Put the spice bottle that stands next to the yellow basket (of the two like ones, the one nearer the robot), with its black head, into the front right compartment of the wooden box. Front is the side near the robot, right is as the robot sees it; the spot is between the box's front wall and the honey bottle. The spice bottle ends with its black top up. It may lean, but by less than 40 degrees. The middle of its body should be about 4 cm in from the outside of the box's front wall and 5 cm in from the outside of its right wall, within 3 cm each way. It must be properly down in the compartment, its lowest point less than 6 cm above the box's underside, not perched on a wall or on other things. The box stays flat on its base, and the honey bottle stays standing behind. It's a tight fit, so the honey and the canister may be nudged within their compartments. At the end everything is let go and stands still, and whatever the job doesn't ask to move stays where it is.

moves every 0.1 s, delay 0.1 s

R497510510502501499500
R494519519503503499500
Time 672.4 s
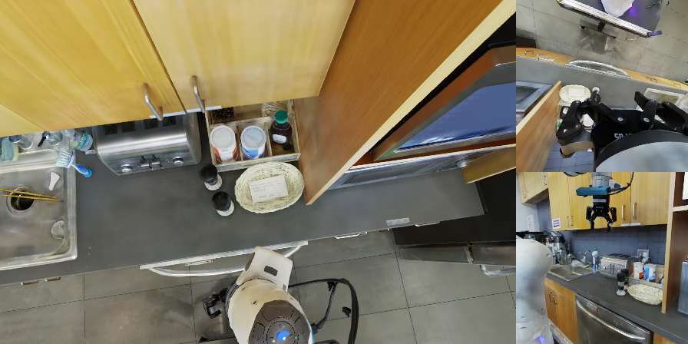C576 R491684238481598507408485464086e511629114

R491530529505504498500
R489537533505505498500
R488541534505506498500
R491531525504505499500
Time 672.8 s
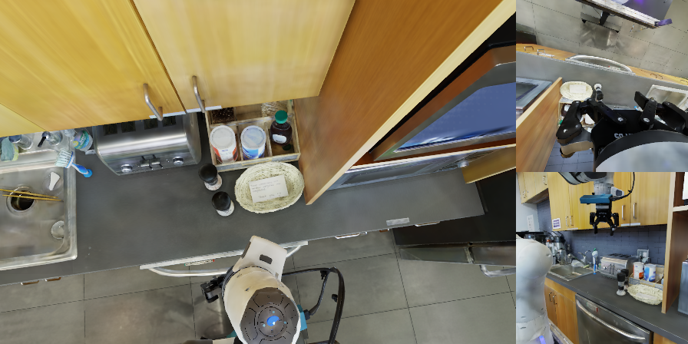C576 R489691245483598511407488466086e511628117

R491530524504505499500
R491530525505506499500
R489534529506506499500
R491528522504505499500
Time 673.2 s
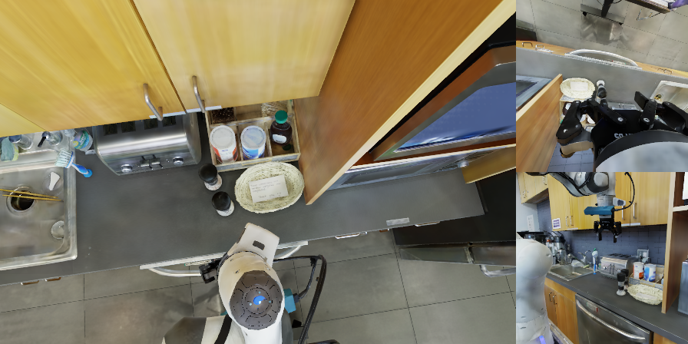C576 R487699253485598516405490469086e509625123

R490531522504505499500
R490532525504505499500
R489536529505506499500
R491529522504505499500
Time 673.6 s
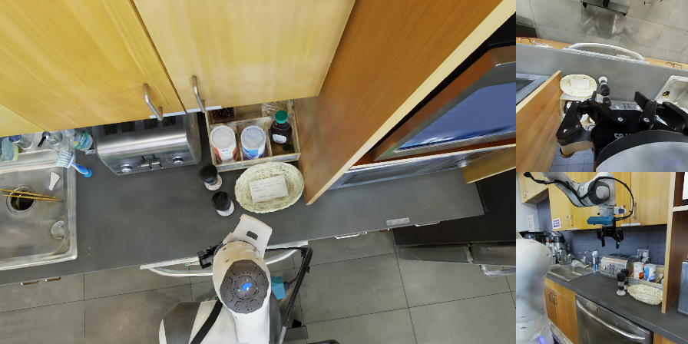C576 R484709262487597521404493473086e507622131

R491531522503505499500
R490532524504505499500
R490536527505505499500
R492530520504504499500
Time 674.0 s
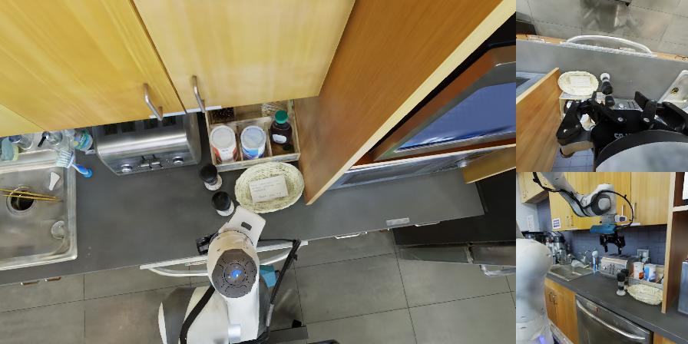C576 R482717268489596524403495476086e505620138

R492532521503504499500
R491533523504505499500
R490537527505505499500
R492530520503504499500
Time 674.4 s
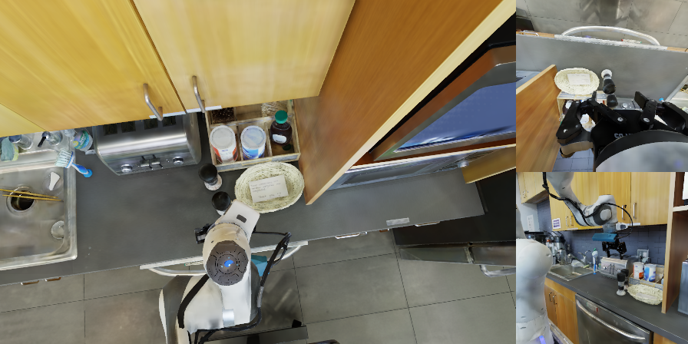C576 R479727276490595529402496480086e502619149

R494532520503504499500
R495529520503504498500
R495527522504504498500
R495525521503503498500
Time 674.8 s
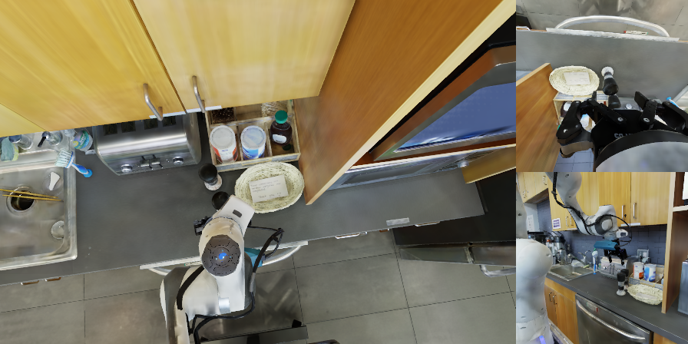C576 R477736280492595531402498482086e499619159

R496521519503503499500
R498517516502502499500
R499513514502502499500
R499510512502502499500
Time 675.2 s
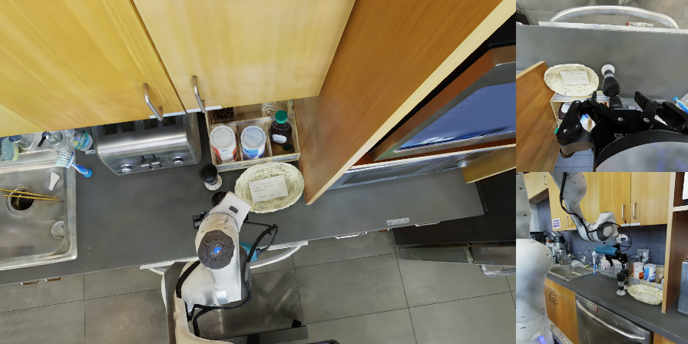C576 R476742284493594533401498484086e498620167

R499508510502502499500
R500508509
R500508509
R500508509
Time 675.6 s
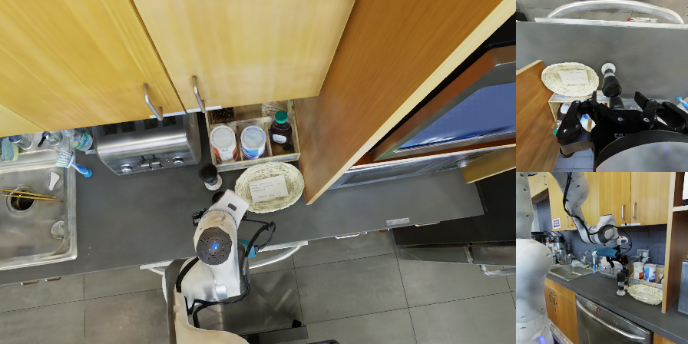C576 R475745286494594534401499485086e497621170

R500505507
R501503505
R501501504
R502500503
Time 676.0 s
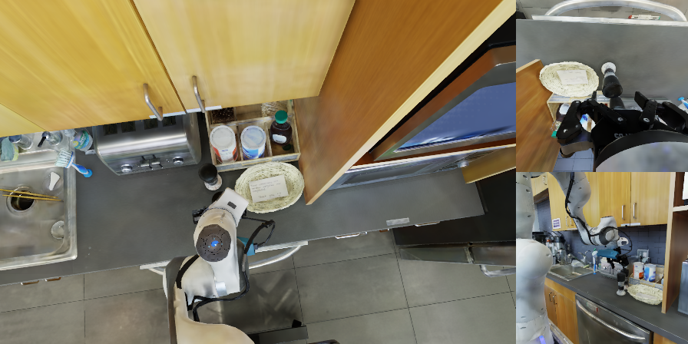C576 R475746288494594534401499485086e496621172

R502499502
R502499502
hold
hold
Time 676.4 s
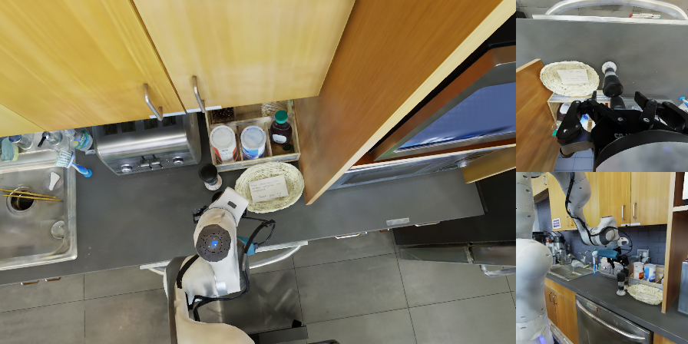C576 R475746288494594534401499485086e496621172

hold
hold
hold
R498511504
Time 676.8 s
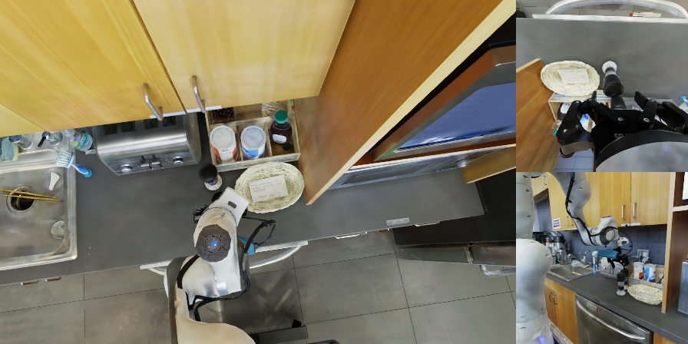C576 R475746288495594535401500486086e496622173

R498518508
R497524511
R497525512
R498519511
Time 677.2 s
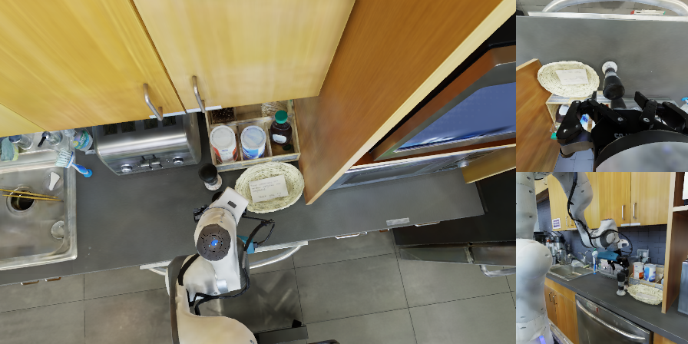C576 R475750289494594535401500486086e496623176

R498515510
R499511509
R499509507
R499509507
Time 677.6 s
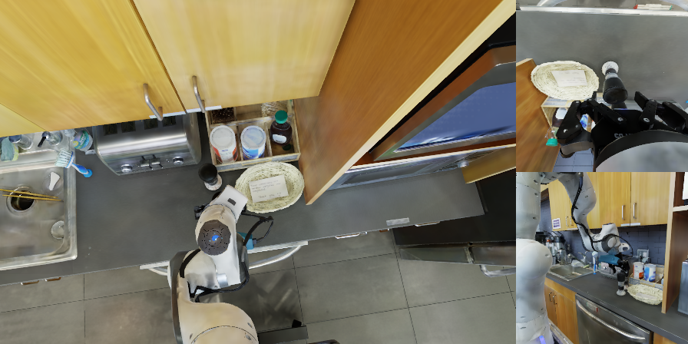C576 R475755292495594535401500486086e494625182

R499509506
R500509506
R500508505
R500505504
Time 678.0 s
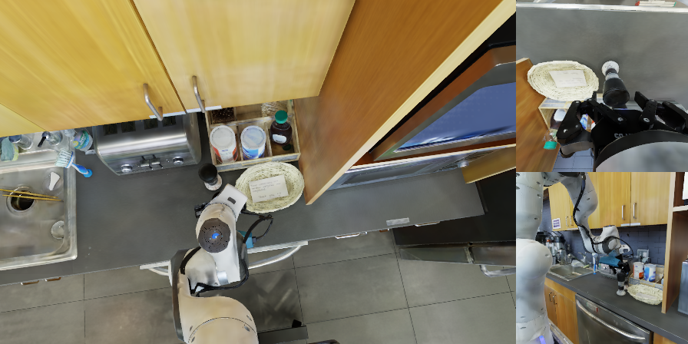C576 R474758293494594535401500486086e494626185

R500503503
R500501503
R500500502
hold
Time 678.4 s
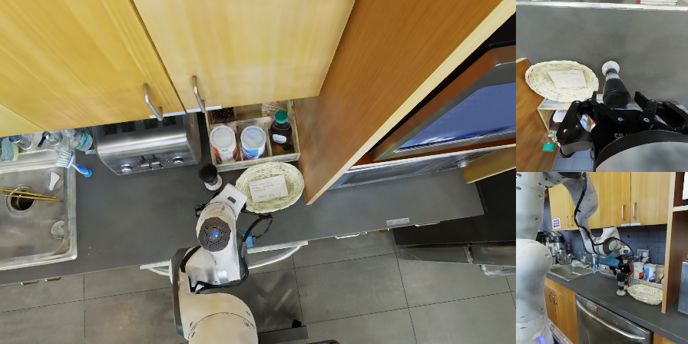C576 R474759294494594535401500486086e494626186

hold
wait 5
R501500500501501500460
R501499500501501500460
R501499500501500500460
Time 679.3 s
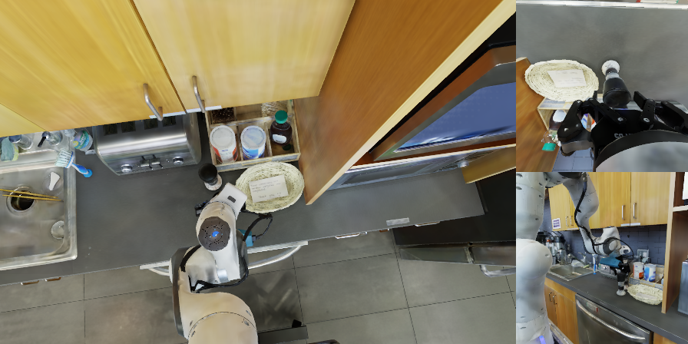C576 R474759294495594535401500486072e494626186

R500500499500500500460
R499500499500500500460
R499500498500500500460
R499500498500500500460
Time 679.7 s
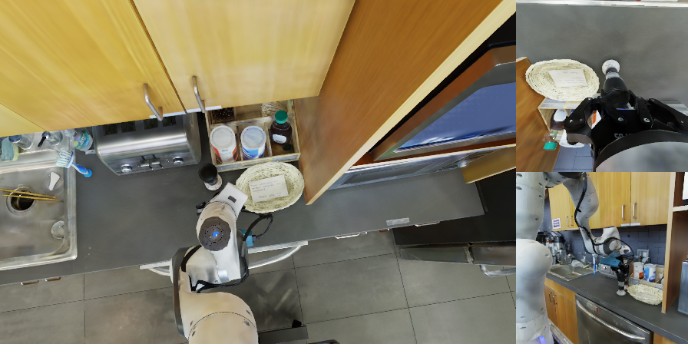C576 R474759294495593535401500486054e494626186

R499500498500500500460
hold
hold
hold
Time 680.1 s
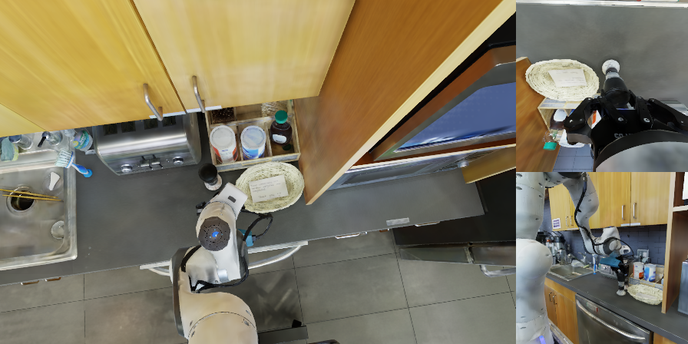C576 R474759294495593535401500486054e494626186

hold
R498488497
R497475495
R498454495500501500490
R501433494500502500490
R514423499500507500490
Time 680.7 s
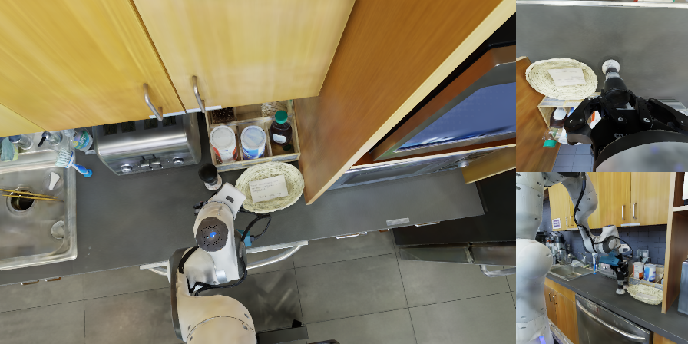C576 R473755294495593535401499487054e494625183

R526421504501512500490
R537438512501516500490
R543456517501518500490
R540473519500516500490
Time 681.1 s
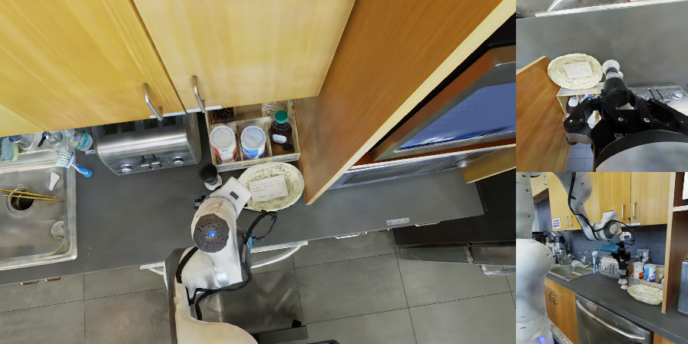C576 R479736295498593537400498498054e497621172

R541483523500516500490
R541487528500516500490
R541489531500516500490
R542490535500516499490
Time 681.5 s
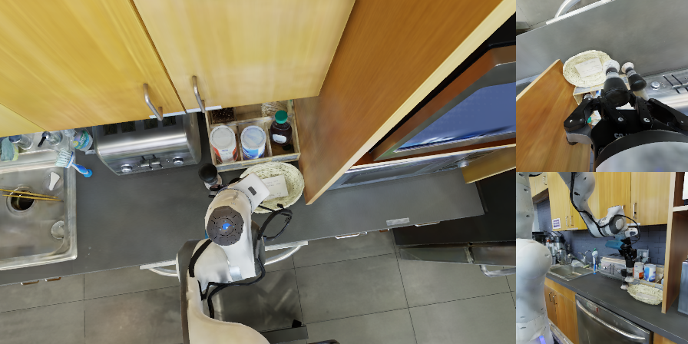C576 R490732300503592538401497514054e499621171

R543491537500516499490
R542492537500516499490
R541493539500516500490
R541494541500516500490
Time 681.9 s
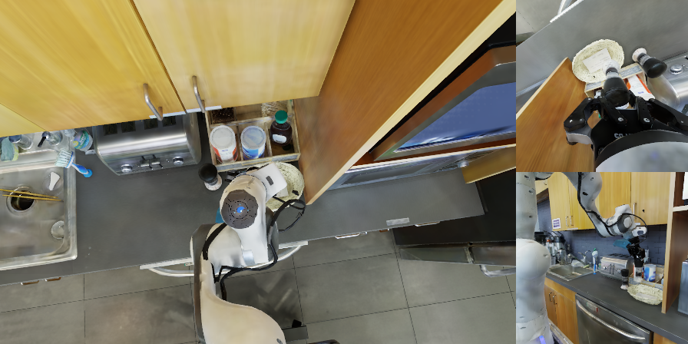C576 R502731308508592538405496530054e499623177

R540494541500516500490
R539496543500516500490
R538497545500516499490
R536498545499516499490
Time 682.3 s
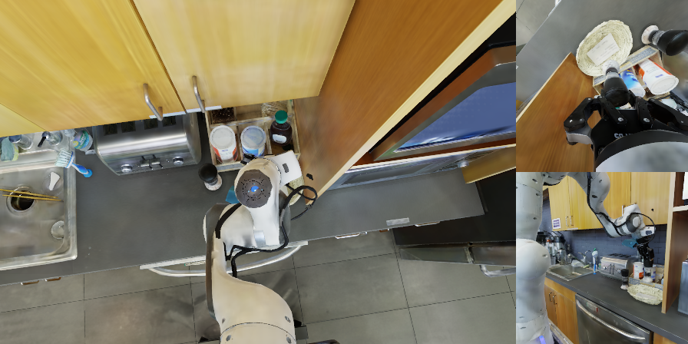C576 R512731317513592538411494545054e499626185

R532500545499516499490
R527501543500514500490
R523502540500512500490
R519502535500511500490
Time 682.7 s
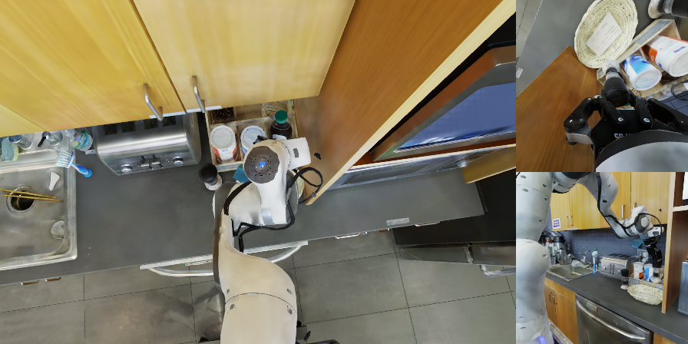C576 R521733328519591536419494559054e499631195

R516500529499509500490
R513499525499507500490
R510498521499506500490
R508498518499505500490
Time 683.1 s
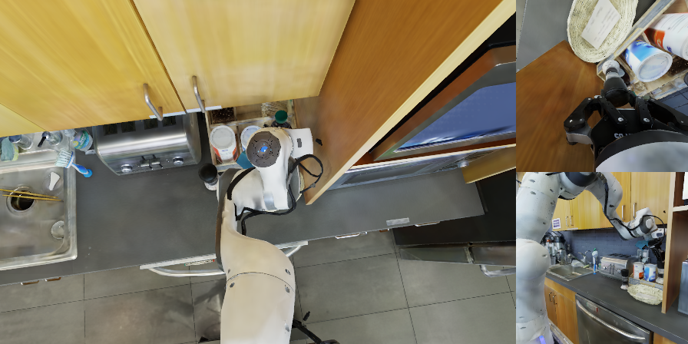C576 R524734335522591535424494565054e498635201

R507498516499505501490
R506499515499504501490
R506499515499504501490
R505498513499504501490
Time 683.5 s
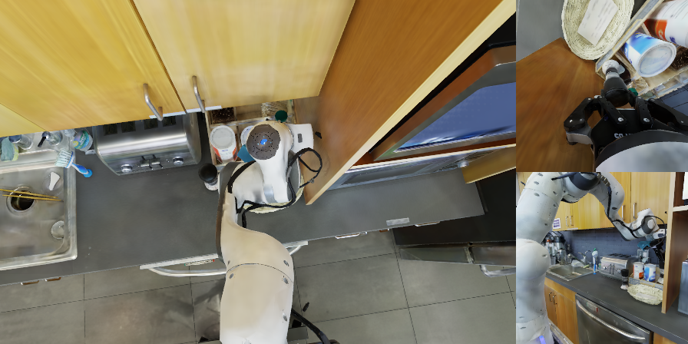C576 R525735337523591535426493567054e498638204

R504498510498503501490
R503497508
R503496506
R502495505
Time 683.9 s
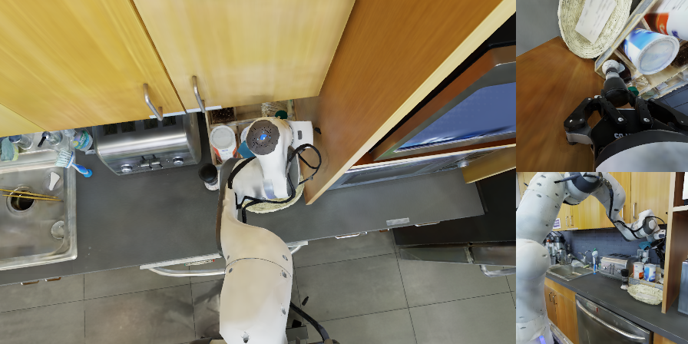C576 R526736339524591534428494569054e498639206

R502495504
R502495503
R502496503
R501498502
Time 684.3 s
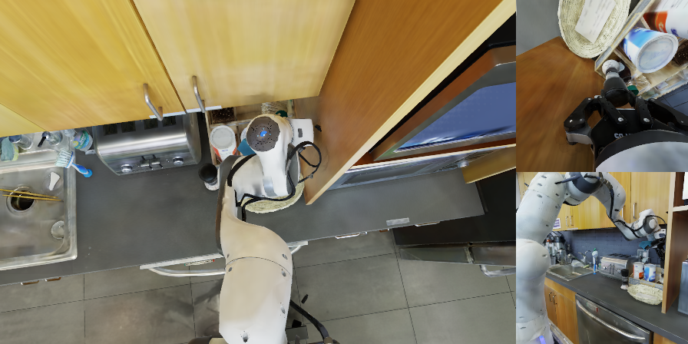C576 R526735340524591533429494570054e498640206

hold
hold
hold
hold
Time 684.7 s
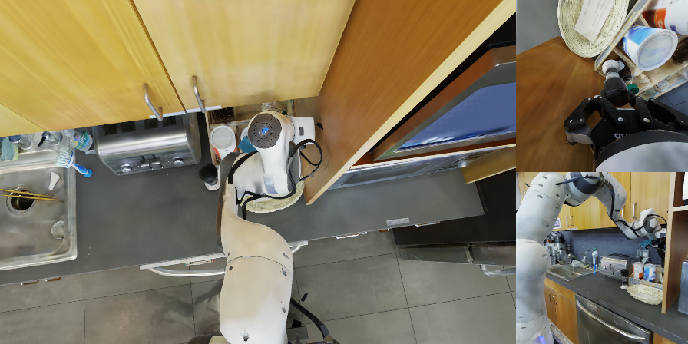C576 R526735340524592532429494571054e498640207

hold
hold
hold
hold
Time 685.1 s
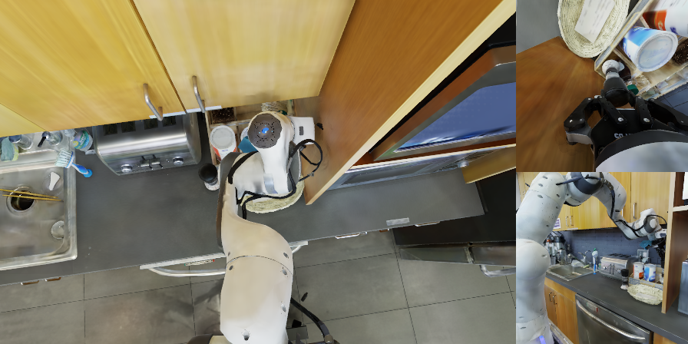C576 R526735340524592532429494570054e498640207

hold
R500499502
R499499505
R499499506
R499503506
R500507505
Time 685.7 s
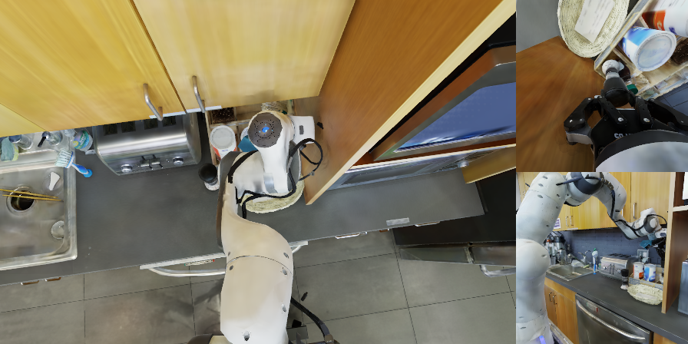C576 R526734341524592532428494569054e498640207

R500509505
R500511504
R500511505
R500510505
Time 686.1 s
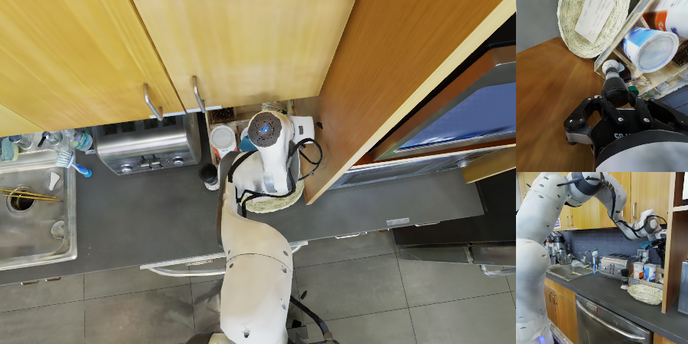C576 R526736341524592531428495570054e498641208

R500511505
R500511506
R500511505
R501513504
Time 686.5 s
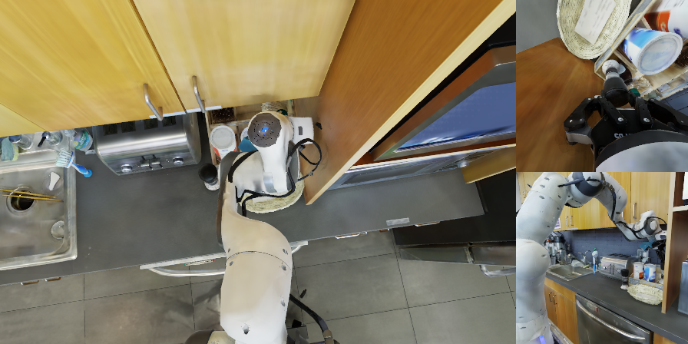C576 R526738341524592531428495569054e498642209

R501515503
R501516502
R501516502
R501515501
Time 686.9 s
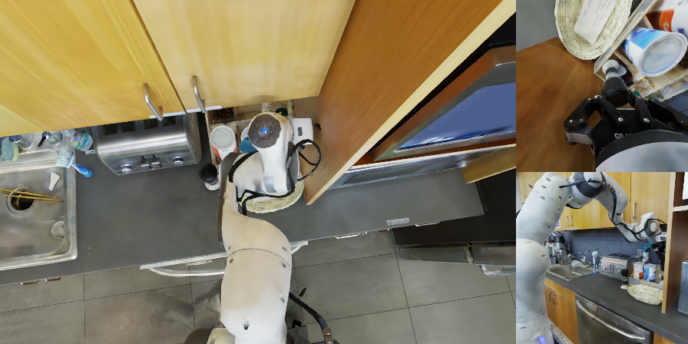C576 R526740341524592531428495569054e498643210

R501514500
R501513499
R500514499
R500513498
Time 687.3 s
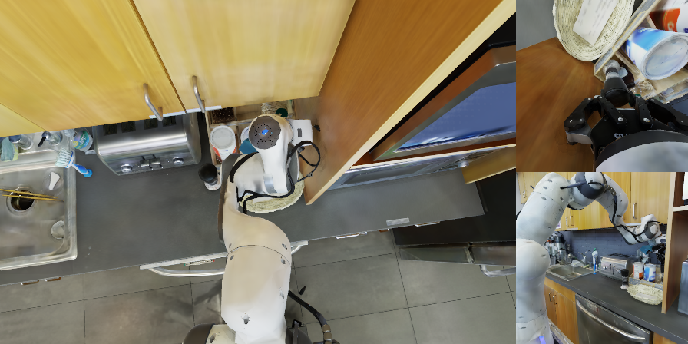C576 R526744341524592531428495569054e498644211

R500514498
R500514498
R501513498
R501514498
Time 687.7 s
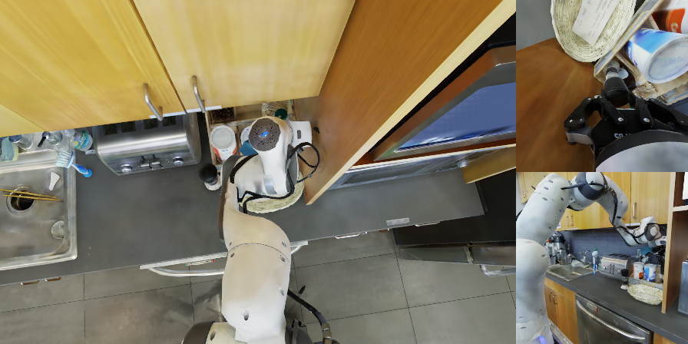C576 R526746341524592531428495569054e498644211

R501514498
R500514498
R500515498
R500515498
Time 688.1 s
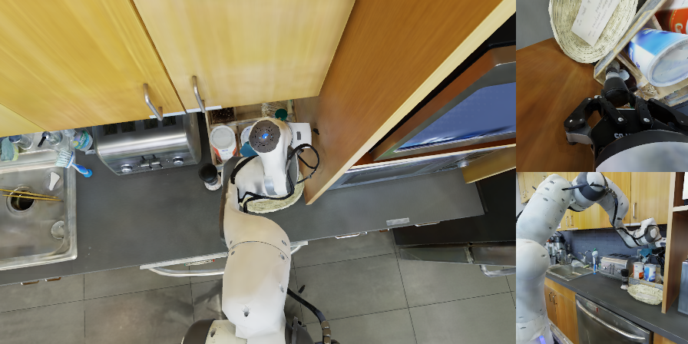C576 R526749341523592531427495569054e498645212

R500514498
R501514498503502500490
R501514498503502500490
R501513498503502500490
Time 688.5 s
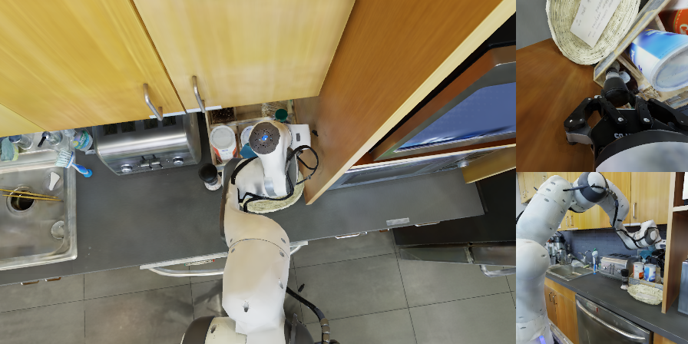C576 R526751341523592531427495568054e498646213

R501513498502502500490
R501512498502502500490
R501511498502503500490
R501512498502503500490
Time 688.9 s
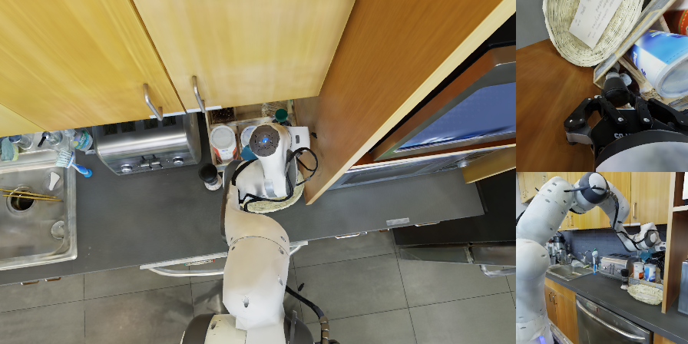C576 R526754341523592531427495568054e498647214

R501512498502503500490
R501512498502503500490
R501509498502503500490
R501508498502503500490
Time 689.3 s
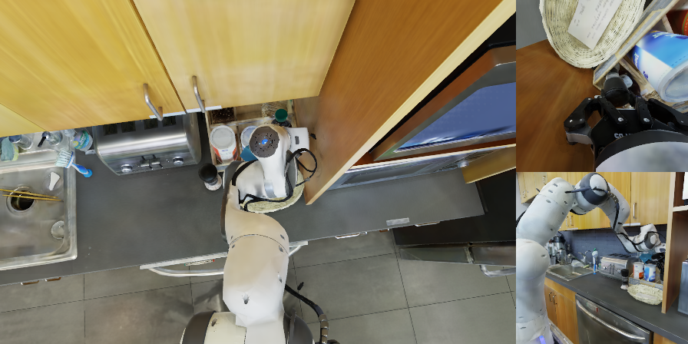C576 R526756341523592531427495568054e498648215

R501508498502503500490
R501508498502503500490
R501508498502503500490
R501508498502503500490
R501508498
R500508497
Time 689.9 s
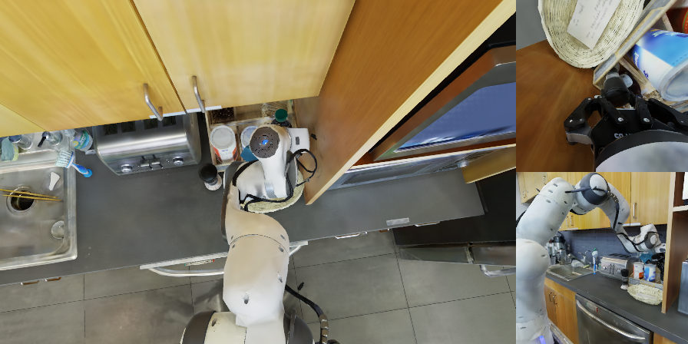C576 R526756341523592532428494569054e498648215

R500508497
R499503497501501500517
R499499497501501500517
R499498497501501500517
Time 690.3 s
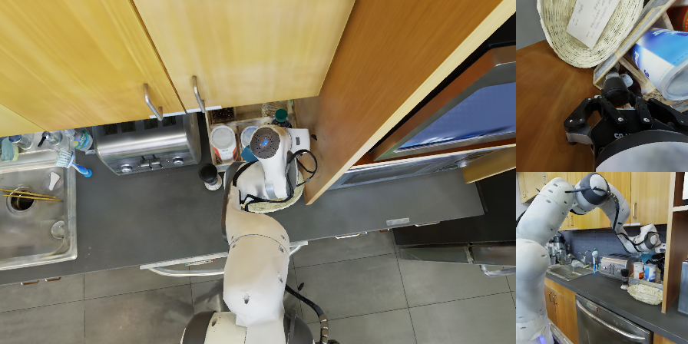C576 R526756341523592532428494569057e498648215

R499498496500500500511
R499489496
R498481495
R496463491
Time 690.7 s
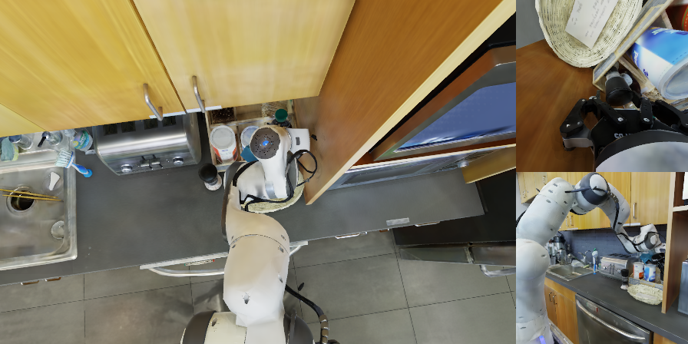C576 R526755342523591533428493569071e498648214

R494448486
R489438470498500499515
R484432457497500499515
R486451457497500499512
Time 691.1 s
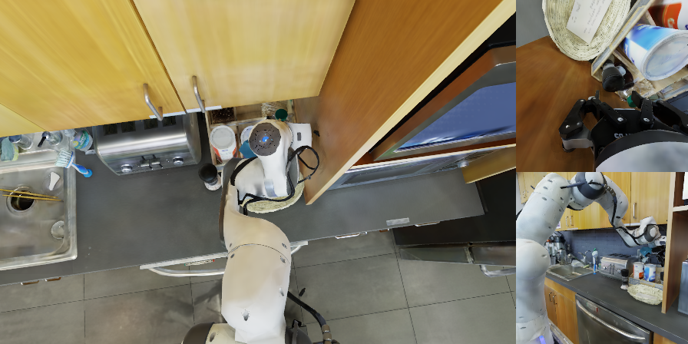C576 R525742342523591535429491569079e498643210

R490471463497500499500
R496490472497500499500
R500502479497501498500
R501504485497501498500
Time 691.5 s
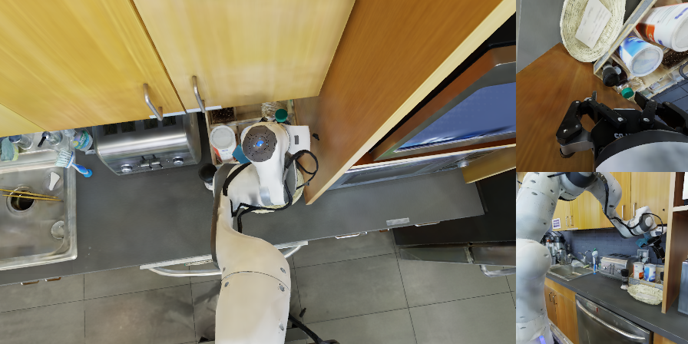C576 R522732335522591535428491569086e497635201

R501502488497500498500
R500499491
R500496493
R500496496
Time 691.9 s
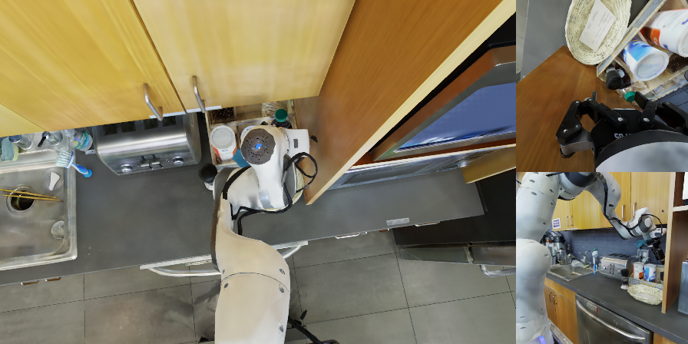C576 R522733333523591533428493569086e497635200

R500497498
hold
hold
hold
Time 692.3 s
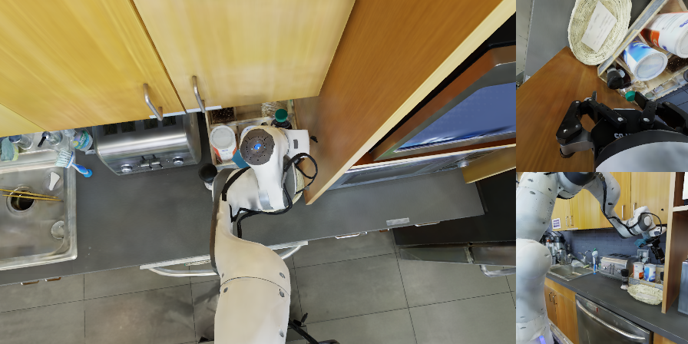C576 R522732331524592532428494569086e497634199

R500501501
R500501502
R500501502
R500501502
R500501502
R500501502
R500501502
R500501502
R500501502
R500501502
R500501502
hold
R500500502
R500499502
R500499502
R500499502
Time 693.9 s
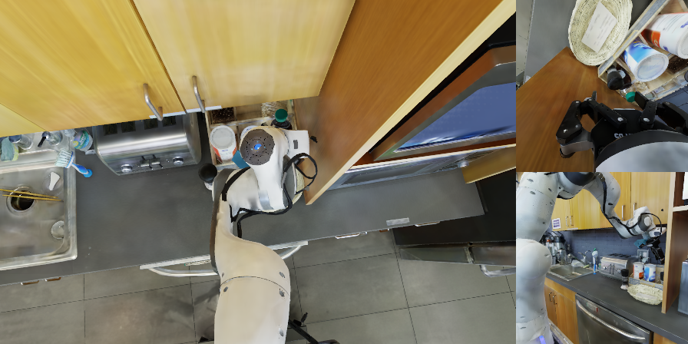C576 R522733331524592532428494569086e497634199

R500499502
hold
hold
hold
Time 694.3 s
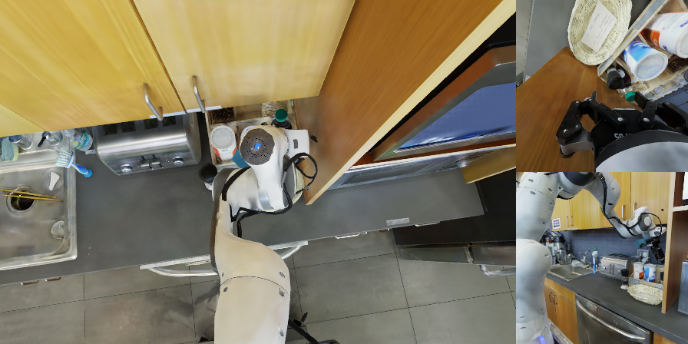C576 R522732332524592532428494569086e497634199

hold
hold
hold
hold
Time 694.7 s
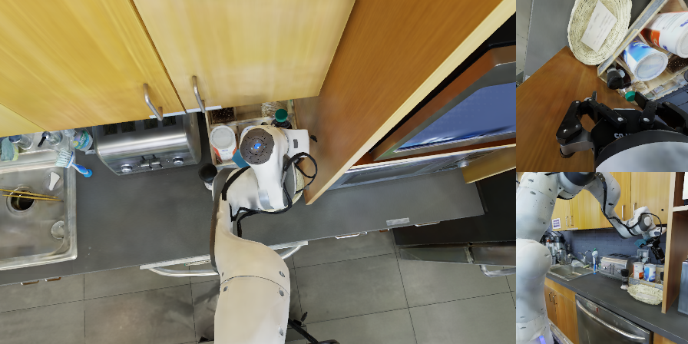C576 R522732332524592532428494569086e497634200

done
